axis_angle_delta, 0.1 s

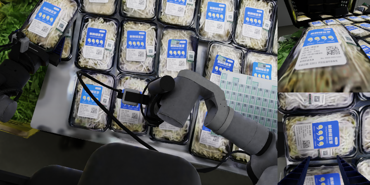R 290 -9 80, 0 32 -95, 100 3 1, 66. L 448 341 99, 93 -27 -26, -28 -96 0, 103. Camera 143 -12 1122, 17 4 -98, 21 -98 0

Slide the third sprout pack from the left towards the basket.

right position: -0.2 0.6 0.0; rotation: -0.55 0.64 -0.54 0.2; gripper: 6.6
left position: 0.0 0.0 0.0; rotation: 0.97 -0.23 -0.11 0.1; gripper: 10.3
